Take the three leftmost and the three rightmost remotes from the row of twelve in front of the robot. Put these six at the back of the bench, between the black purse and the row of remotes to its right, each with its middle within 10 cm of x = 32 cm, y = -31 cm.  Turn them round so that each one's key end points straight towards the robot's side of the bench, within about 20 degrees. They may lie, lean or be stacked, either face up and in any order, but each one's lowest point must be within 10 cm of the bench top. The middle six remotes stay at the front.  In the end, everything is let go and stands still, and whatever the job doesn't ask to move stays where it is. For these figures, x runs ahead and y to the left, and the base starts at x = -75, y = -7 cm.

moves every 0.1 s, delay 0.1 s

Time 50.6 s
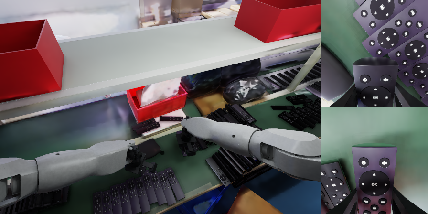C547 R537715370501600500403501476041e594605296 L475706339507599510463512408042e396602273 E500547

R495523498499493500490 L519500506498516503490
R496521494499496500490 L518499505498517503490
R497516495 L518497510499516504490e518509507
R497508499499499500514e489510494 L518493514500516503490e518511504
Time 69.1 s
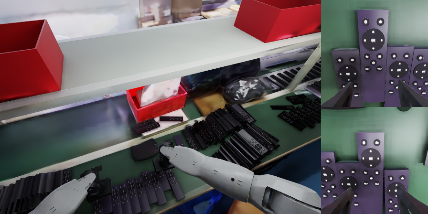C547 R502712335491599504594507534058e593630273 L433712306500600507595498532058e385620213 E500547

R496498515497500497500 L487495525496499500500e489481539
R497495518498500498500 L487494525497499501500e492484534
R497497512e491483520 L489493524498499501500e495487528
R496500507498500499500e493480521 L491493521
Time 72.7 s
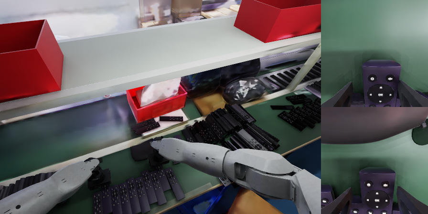C547 R497724344494600499594506533058e579619289 L427724318499600500595501532058e383613237 E500547

R501503497500499499460 L502502499500500500460
R501502498500499499460 L502500499500500500460e499495504
R501502497500499499460 L502499499500501500460e498495504
R500501497500499500460 L501499500500501500460
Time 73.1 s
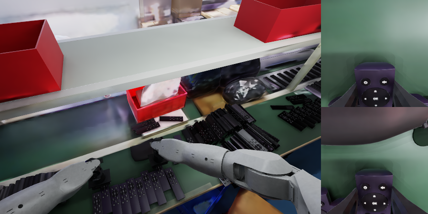C547 R497724344494600499594506534042e578619289 L427725319499600500595501532042e383614238 E500547

R500501497500499500460 L501499499500500500460
R500501497500499500460 L501499500500500500460
R501495497 L501493499
R500488497 L501486499
R501475498 L501474499
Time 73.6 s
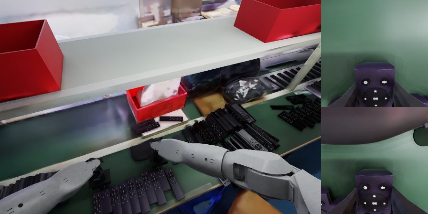C547 R497723344495600500594504535042e579618289 L428723318499600500595501532042e382612238 E500547

R501465499 L500463501
R501472504 L496473502
R504485508 L495488502
R504496504 L496497501
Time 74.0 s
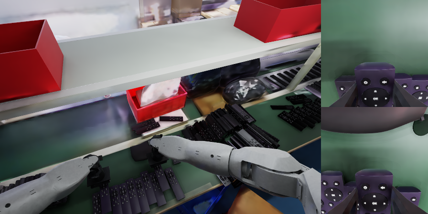C547 R495714344494600500594506535042e583617290 L427714318499600500595501532042e379609237 E500547

R504498501 L500498501
R504499500 L500498501
R504499500 L500498501
R503499500 L500498501
L500498501
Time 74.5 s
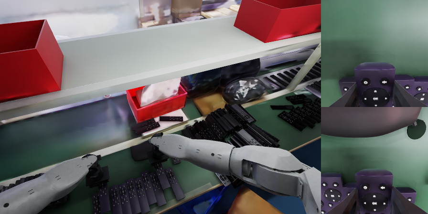C547 R497714344494600500594506535042e583616290 L427714318499600500595501532042e379608237 E500547

L500498501
L500498501
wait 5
R501493501500496500490 L502493501500502499490
R501487501500492500490 L504487501500504499490
R502484502502485501490 L506483503501508500490
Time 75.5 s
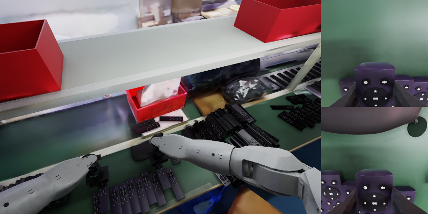C547 R497714342494600498592506538042e584616291 L428714318500600500595500531042e379608237 E500547

R503481507504481502490 L509483503501511500490
R506481509506480502490 L507486504502514499490e493485509
R508484510506481502490 L508487504503516498490e493483510
R509488508506481502490 L506487507504516499490
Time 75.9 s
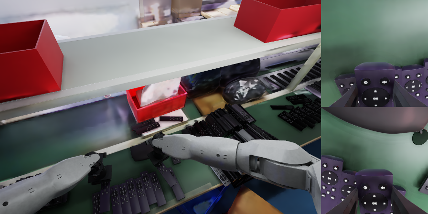C547 R498709343491600502577506563042e589609295 L433710318502600501599498511042e377605239 E500547

R509491508506481501490 L506488510505515499490
R509491509506480501490 L509493507504516498490
R508492510506480501490e510486505 L510497502503516498490e496488508
R509491512506481501490e510489503 L509498501504516499490e496487509
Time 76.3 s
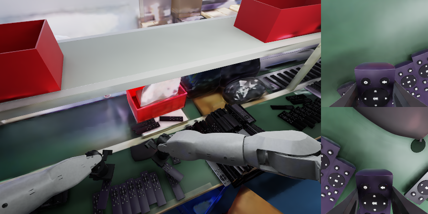C547 R501708343489599504558503581042e593603298 L436707322505600507600496492042e376603241 E500547

R511494510505481500490 L508494507505516499490
R513499505503480498490 L508491512506516499490
R511494510504480498490e506490503 L509493508504516500490
R507490514505480500490e507496499 L511497503502516501490
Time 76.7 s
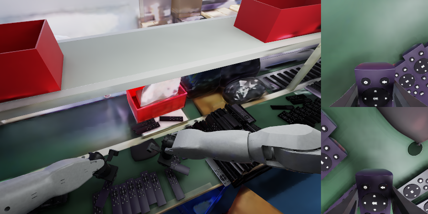C547 R507709345488599506529498596042e596599300 L440707324508599513594497466042e376600245 E500547

R511494511504480499490 L512498503502516501490e501489516
R516499506503481498490 L512497505502516501490e502487519
R515498507503480498490e509498497 L514493511503517501490
R514496509503480499490 L514490516504517502490
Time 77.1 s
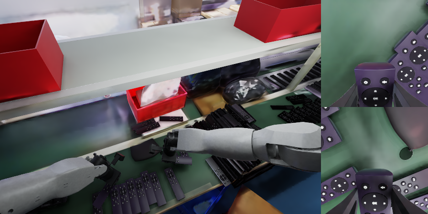C547 R511708349488599507500493600042e599597300 L444709322509599511584499446042e376597249 E500547

R514497509503481499490 L514492513503516502490
R515498507503480498490e509498497 L514497506501516502490
R515496509504480498490 L513498505501516502490
R515497509503481499490 L513497506501516502490
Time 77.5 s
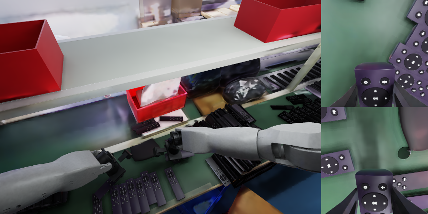C547 R515707351487599508475489596042e601597299 L449707326510599513571502430042e378596255 E500547

R515498506502480498490e509498497 L514495509502516502490
R515497510503480498490 L514494511502516502490
R515497510503481499490 L515494511502516502490
R516498508503480498490e509500496 L516495510502516502490e508502510
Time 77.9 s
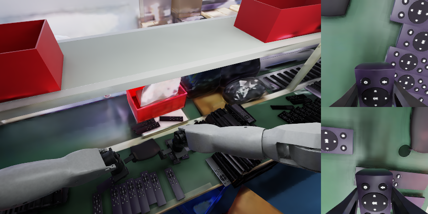C547 R521708353487599507446487583042e605596298 L454707328509599512550505414042e381594261 E500547

R516496509503480497490e509502494 L516496509503516502490e508505506
R515497508502481497490 L515499506502516502490
R515500504501480497490 L515503498499516502490
R514499505501479496490e504502496 L515499505501516502490e509504507
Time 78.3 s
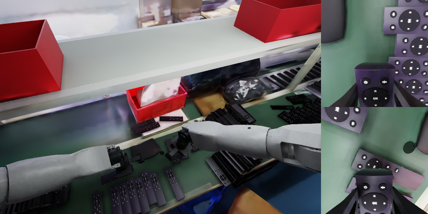C547 R526708355488599506424487564042e607596297 L459709328509599510528508404042e384595265 E500547

R512494510502480496490e503506494 L517493513503516501490e509507504
R511495510501481497490 L516496510503515501490
R514501503499480495490 L515503499500516502490
R513499505500480495490e499504497 L515501502500516502490
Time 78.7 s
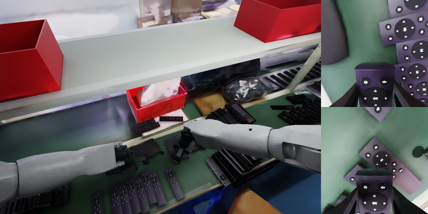C547 R532708357493600503408492539042e608597297 L465707332509599512506512401042e388596269 E500547

R508495509500480496490e499508495 L517496508501516502490e511508505
R504498507499481498490 L518493514502516502490e511511502
R509507500498480496490 L517497509502516502490
R508507503499479496490e493509496 L515506495498516503490
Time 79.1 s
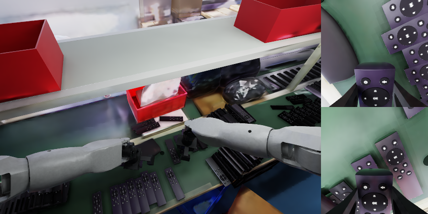C547 R536709359497600501401497512042e607599296 L471705338509599513482515403042e392598272 E500547

R503506504500479497490e492514494 L516502499499516503490e513508506
R500508505500481499490 L517495510501516503490e514510505
R503515497498479497490 L518496511501516502490
R502515499499483498490e489514494 L516502502497516503490
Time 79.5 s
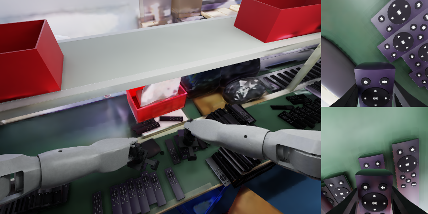C547 R538712361499600501401499486042e605602295 L476706339507599511462513408042e396601275 E500547

R498511502500488499490e490518491 L516500503498516504490e516509506
R497512501500495501490 L517497507499516503490e516513502
R500517493499497499490 L519497508500515502490
R499511496499499499514 L516504499497516503490
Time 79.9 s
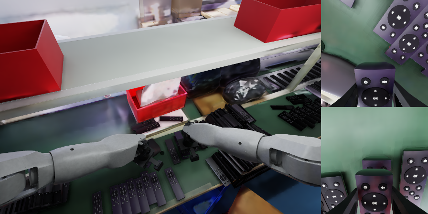C547 R538718362500600500404500472042e601607293 L483706341505600507440508421042e403604278 E500547

R497504499e494511493 L517500504498517503490e518509506
R496500501500500500515e496510493 L519496509499516503490e519511504
R498500499500500500506 L520497510499515502490
R501495496 L520502502497516502490
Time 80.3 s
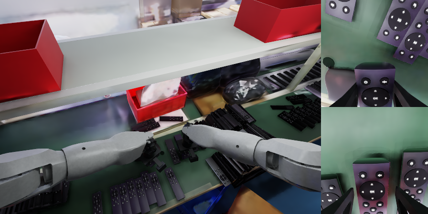C547 R537718363499600501404500472055e600609291 L488706343502600505425504435042e409606281 E500547

R501486497 L521500505498516502490e521507506
R503476498 L524496510499516502490e523510505
R511470500 L528497511500516500490
R523469500502502501500 L530504507499514501490
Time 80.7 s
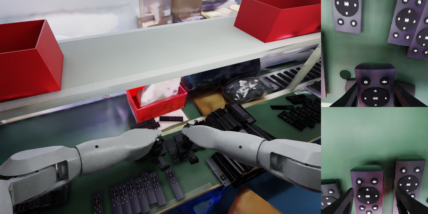C547 R538713359500600499404500471055e606608290 L497706346500600501410501456042e419609285 E500547

R532472498502504501500 L531505509499512501490
R537482494502508502500 L534505514500509500490e537511506
R536487493503510502500 L537506515501507499490e539514503
R532492492503512503500 L537511512500503499490
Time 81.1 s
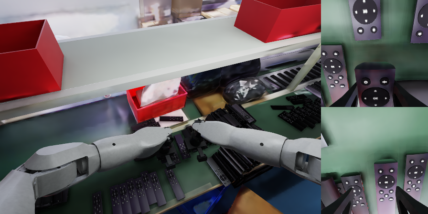C547 R547705358497600502402498479055e617604287 L507709351499600502405500468042e430611288 E500547

R526494490503513505500 L535517505
R523497490503514506500 L532517504
R522497490502515505500 L528515505
R521498492502515505500 L516513503
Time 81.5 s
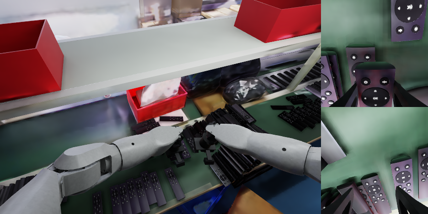C547 R557703355490599509400490500055e630603279 L521715356500600501405500470042e445616290 E500547

R518498493502514506500 L506513500
R515498493502514507500 L501510498500500501514e507508493
R515499492501515506500 L497508498e504507493
R513499493501512505500 L498505496499499500514
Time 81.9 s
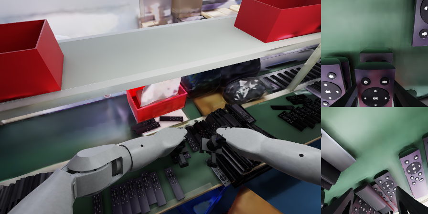C547 R563702354484598514404481521055e637603272 L523719356499600502405500470050e451618289 E500547

R511499494501510505500 L498502496499500500505
R509499495501507504500 L498492498
R509499495500505503500 L499485499
R506499496500503501500 L499480500
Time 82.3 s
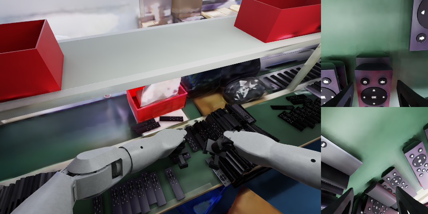C547 R567703352480596517408475531055e641603268 L524718354499600500404499471055e450618289 E500547

R503498498 L497481503
R501497499 L496483503
R501497500 L497487501
R502497500 L498490500
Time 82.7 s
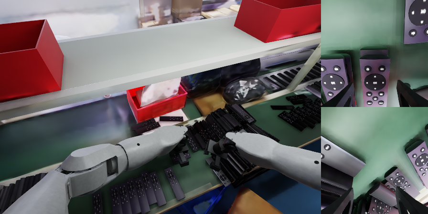C547 R567703351480596518409475532055e642603266 L523712355499600501404499471055e447616290 E500547

R502498500 L498491500
R502498500 L497490500
R501498499 L497490501
R501498499 L497490502
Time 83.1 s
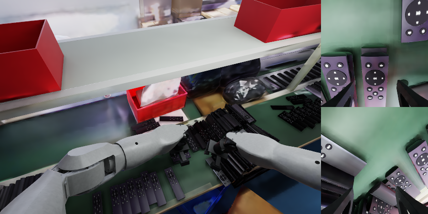C547 R568702351480596518409475532055e642603266 L523709355499600501404499471055e446616290 E500547

R501498500 L498494501
R500498500 L498496501
R500498500 L498498500
R500498500 L498499500
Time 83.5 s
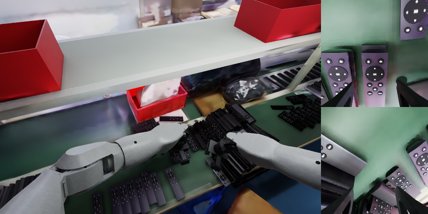C547 R568702351480596518409475532055e642602266 L523708355499600501404499471055e445615290 E500547

L498499500
R500498500
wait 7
R500498500498501502500 L497497498500498498500
R500498500497502503500 L494496496500496495500
R500499500495504505500 L485497493500493492500
R501500500493505506500 L477500490499491491500
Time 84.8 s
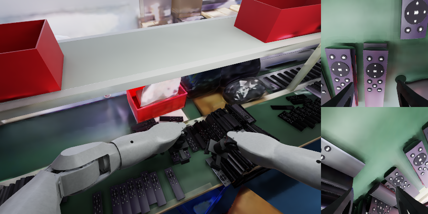C547 R567702351476596515411472535055e642603266 L522705355506600502406506466055e438615288 E500547

R501500499491506508500 L471501486498489488500
R500500500490507509500 L469500485498487486500
R500500500489508509500 L467500484497486485500
R498501499488507509500 L466502483497486486500
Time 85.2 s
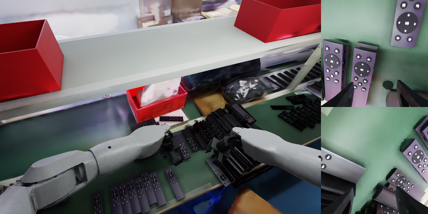C547 R569701351466594505419468549055e641603266 L513704350525597502416523450055e423617280 E500547

R494500498488507509500 L467503483496486486500
R492499499488508509500 L469502482495486486500
R488498498488508508500 L469502483494486487500
R486498497487508507500 L468503483493486487500
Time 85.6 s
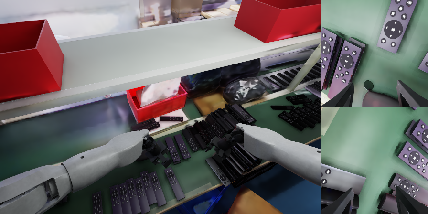C547 R567701350455589495428468561055e639605267 L504703345542591503432534435055e410618270 E500547

R482498496488509506500 L469503483492485489500
R479499497488510505500 L469503482491485490500
R478500497489512502500 L470503482490484493500
R478501498490513500500 L470502484489483495500
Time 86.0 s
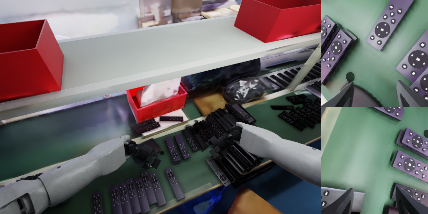C547 R561701348447584486441476577055e635607269 L491703339556583504456534417055e399618258 E500547

R479501496491513499500 L471502484489483497500
R478500496491513499500 L471502484489483498500e484498474
R478500496491513499500 L471503483489483499500e484498474
R477501496491514500500 L471504481489482499500
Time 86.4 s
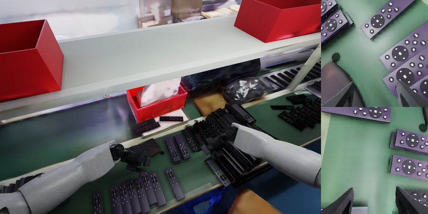C547 R555701348447583486456486589055e633610269 L482702336559581506477523405055e392617250 E500547

R477501496492514500500e490512496 L471505480490482499500
R477502495492514499500 L471504481490482499500
R477504492491514499500 L470503484490482499500
R477504492491513500500 L471502485491482499500
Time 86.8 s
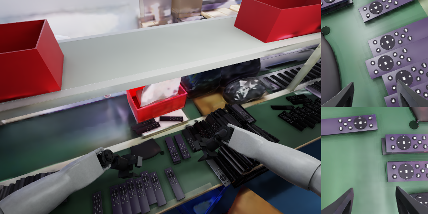C547 R547702347446583488478499598055e629614268 L470703329559581509506507400055e386615240 E500547

R477503494492513500500 L471503484491482499500
R478502497492514500500 L471505481491482499500
R478502496492514500500 L470505481491481499500
R477502495492514500500 L471505481490482498500
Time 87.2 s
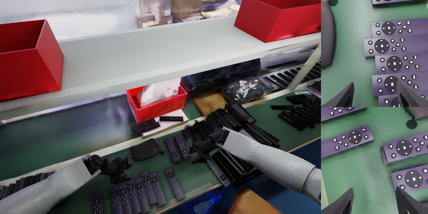C547 R541703346444582490496509600055e627617267 L461704325558580515529496404055e381613232 E500547

R477503493491514500500 L471505481490482498500
R477503494491514500500 L471505482490482498500
R477504494492514500500 L472505480490483498500
R477503493492514500500 L472506480489483497500e493493476
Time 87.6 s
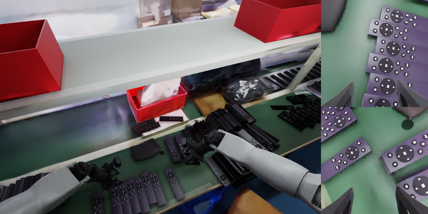C547 R534705345443582493517520596055e623621265 L450704319557580519552482417055e376609224 E500547

R477504491491513501500 L472506480489483497500e494493477
R478505491490513501500 L473508479488482497500
R478505491490513500500 L474510478487483499500
R478504491490513500500 L476508480487484500500
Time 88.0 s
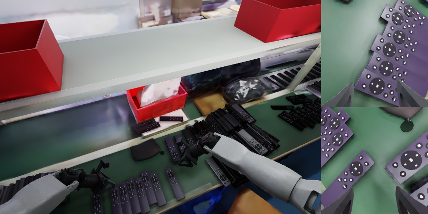C547 R527706343442582495538532587055e618627262 L439706312556581520572466439055e374606216 E500547

R478505490490513498500 L479505485487484502500
R478505489490513497500 L481505486487484504500
R478505488492512494500 L485504487488485505500
R478504487493511492500 L488505486488485506500
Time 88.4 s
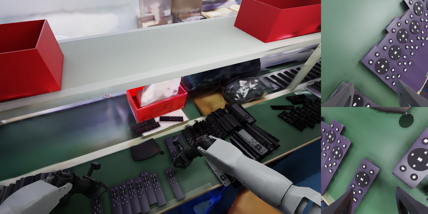C547 R521709341447585496557538573055e612631260 L431707309547586518585461464055e373605212 E500547

R479504487494509491505e504481526 L490506486488485507500
R485501491494509488505e509469539 L492505488489485508500
R496494505497511485500e507465543 L497505488490485508505e501501501
R500492508499512483500e502469539 L500506487490486509505e500499505
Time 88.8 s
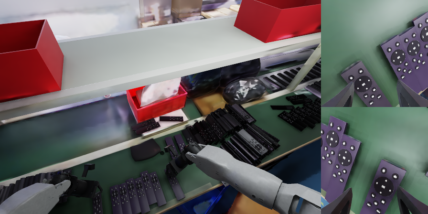C547 R514713333455589494567538564059e611630264 L425709306534593514594468488055e373607209 E500547

R498494502498512482500e495477531 L498503492491486510500
R495497495498511483500e488488521 L491498502493485512500
R494498496498507489500e490490516 L498498502496491506500e500498508
R490496494499506490500 L507503495496492504500e499497510
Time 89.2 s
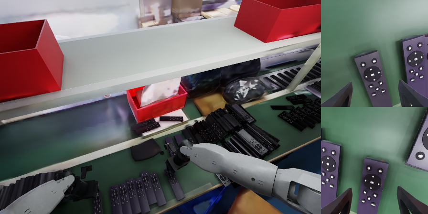C547 R516713334475597497583523551059e610623274 L423710303517598507598482512059e375608210 E500547

R493496496500508488500 L500502494494488509500
R493496497500508490500e486496510 L490497504496487512500
R490500491499506493500e489491515 L498499504498489509500e502501511
R496500492499503493500 L504502499498492505500e499497512
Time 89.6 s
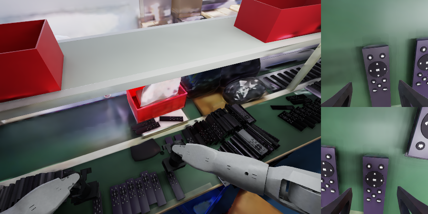C547 R515714330490599497590510542059e606623276 L422712300504600502596496529059e375609213 E500547

R497494503501504495500 L500501498498494505500
R496494504501502498500e497489511 L495496505501496504500
R496497501e499489510 L498498503e499496504
R498495504
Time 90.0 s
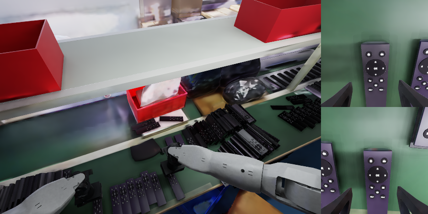C547 R515714329495600498592506540059e604621279 L423713299500600500594500533059e376610215 E500547

R497494506 L498498502
R497496503 L498498502
R498497502 L498498501
R498497501
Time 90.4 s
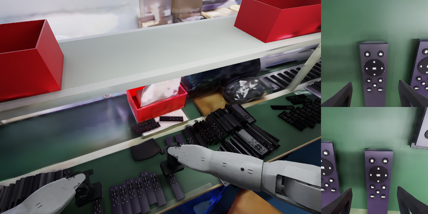C547 R514713330495600498592506540059e604620280 L423713299500600500594500533059e375609216 E500547

R499498501
hold
hold
hold
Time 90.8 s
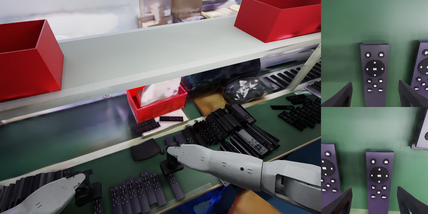C547 R514713331495600498592506540059e604620280 L423713299500600500594500533059e375609216 E500547

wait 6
R501503500 L500503501
R501507500 L500508501
R502512501e497490510 L501513501
R501516499e496489511 L502516499499499500500e503501508
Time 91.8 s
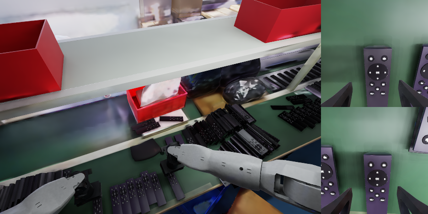C547 R514716331494600499592506539059e603620281 L421715300499600501594501534059e376610216 E500547

R501515502 L505518498e503501510
R499512506 L501515503
R499512502 L498511507
R499512498 L501511504
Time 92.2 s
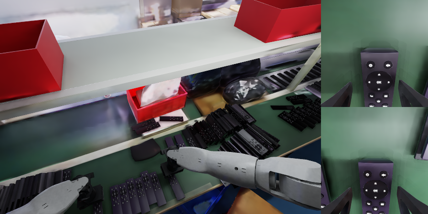C547 R515721332494600499592506539059e601619283 L421721299499600499594501534059e377611219 E500547

R499508497 L504508500
R499506496 L503505499e499497506
R499503496500500500460 L502502500500501499460e498495506
R500502497500500500460 L500498503501500499460
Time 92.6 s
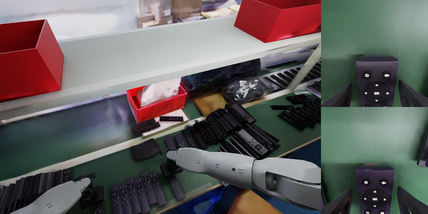C547 R514724333494600499592505539046e599620283 L424726298501600499594500534045e378612220 E500547

R500501497500500500460 L496496505501500500460
R500501497500500500460 L497498501500500501460
R500501497499500500460 L500499500500500500460
R500501497499500500460 L501499500500500500460
